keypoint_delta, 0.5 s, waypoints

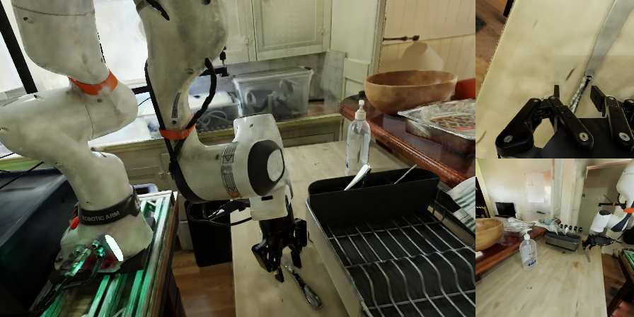R 59 481 421, 13 97 -18, 80 0 60, 48. Camera 503, -5 43 90, 99 11 0

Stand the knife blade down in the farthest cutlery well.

R503505493486504512497502512
